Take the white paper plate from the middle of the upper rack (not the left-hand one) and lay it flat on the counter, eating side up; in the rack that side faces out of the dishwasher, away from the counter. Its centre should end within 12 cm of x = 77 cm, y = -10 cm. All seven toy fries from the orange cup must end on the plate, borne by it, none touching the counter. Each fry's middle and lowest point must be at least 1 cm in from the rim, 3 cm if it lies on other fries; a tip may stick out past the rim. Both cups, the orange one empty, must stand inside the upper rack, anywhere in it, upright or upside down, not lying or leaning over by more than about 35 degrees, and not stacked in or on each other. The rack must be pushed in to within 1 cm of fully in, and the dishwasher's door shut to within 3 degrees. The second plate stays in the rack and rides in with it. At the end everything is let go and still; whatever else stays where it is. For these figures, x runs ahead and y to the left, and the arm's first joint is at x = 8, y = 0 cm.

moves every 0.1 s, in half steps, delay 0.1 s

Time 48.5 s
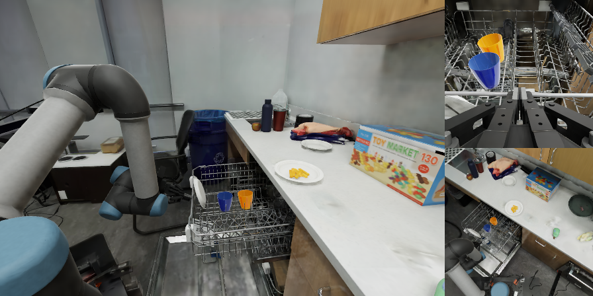C521 R466624419588546512514500401002

R604504515
R616506516499500496499
R623504517499500496499
R627506517499500494499
R625504517501500496499
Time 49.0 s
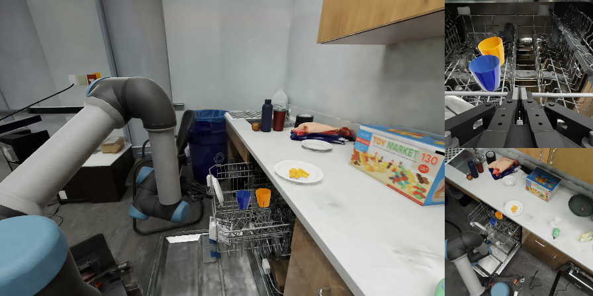C521 R490624423590543512514500401002

R625506517501500496499
R625506517501500496499
R627506517499500494499
R627506517
R625506517499500496499
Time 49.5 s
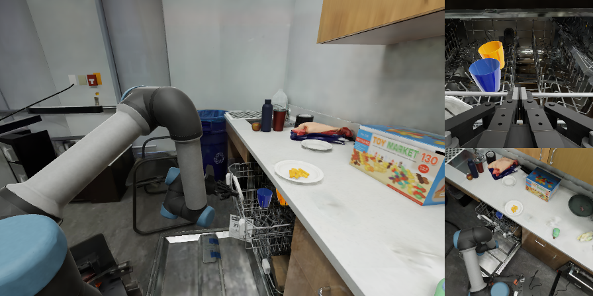C521 R518624427591539513514500401002

R625506517501500496499
R616506516
R608506514499498496499
R589506511
R579506511499500496499
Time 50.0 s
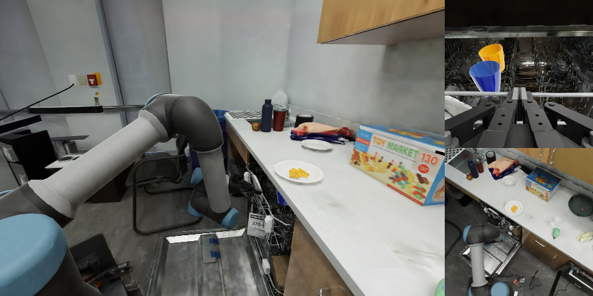C521 R544624431593535513514500401002

R560506508
R550506508
R533506502
R525506502
R512504500
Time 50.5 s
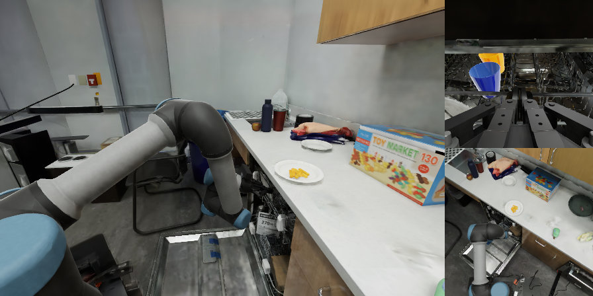C521 R556624432593534513514500401002

R508504501
R504504499
R502504500
R502504500
R502504500
R502504500
R500504500
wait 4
R487504498
R477508496
R446520491
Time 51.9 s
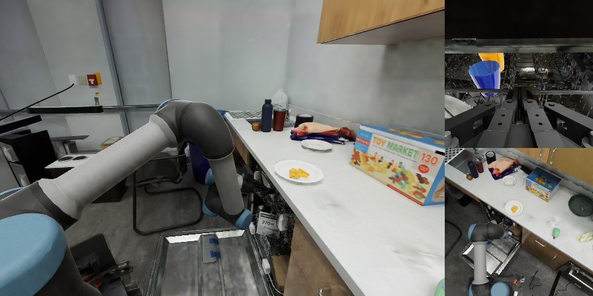C521 R556625432593534513514500401002

R423528489500500502499
R387556483497504507499
R370578478494506511499
R359614472487512518499
R361632469484514523499
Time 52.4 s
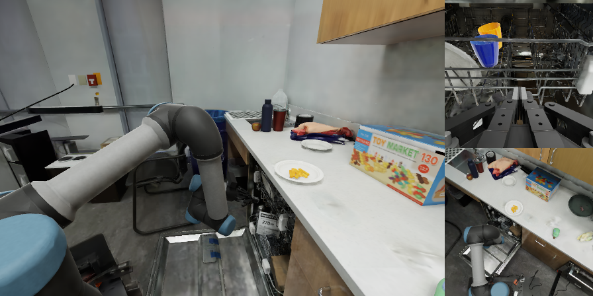C521 R539634429592538510511498401002

R361648469482516527499
R360650467482516527499
R358648466484516527499
R356644464484516527499
R350634463486514525499
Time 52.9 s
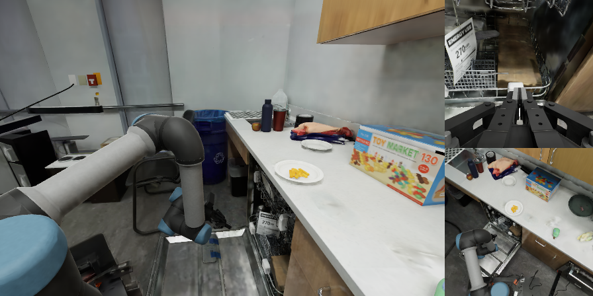C521 R505670421581558492500485401002

R345630462486514523499
R341620460487512518499
R337616461489510518499
R331606460491508516499
R326600459492508514499
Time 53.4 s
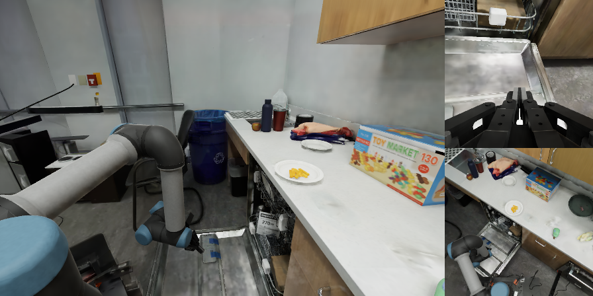C521 R471698412569569477493474404002

R322592458494508511499
R320588458494506511499
R318586458494506511499
R320588456493506509499
R331592460495506509499
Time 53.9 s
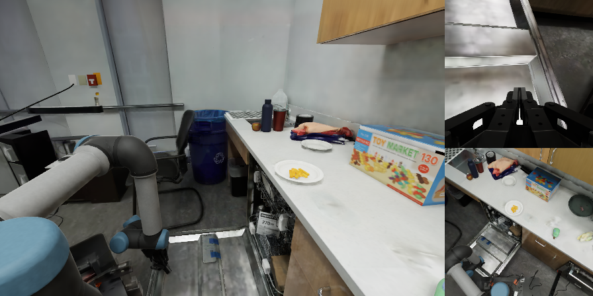C521 R431719402560573469491468406002

R343598462495504509499
R373608469497502507499
R392616472497502505499
R426626480
R444632483
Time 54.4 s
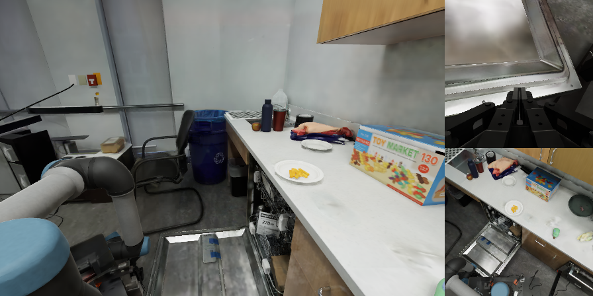C521 R401743394555575464489464407002

R470620489
R479606494
R489570498
R491548497
R494518499
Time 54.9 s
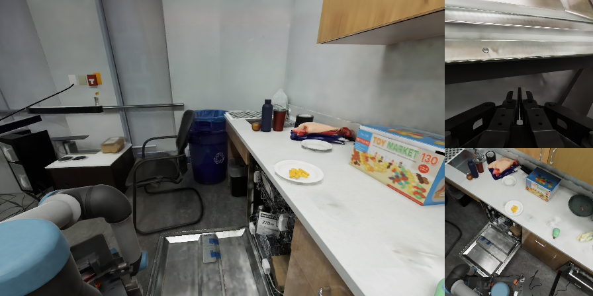C521 R395767392555575464489463408002

R494508501
R496498503
R496498503
R496498503
R496498503
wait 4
R509508505
R515518506
R527528505
R533532502
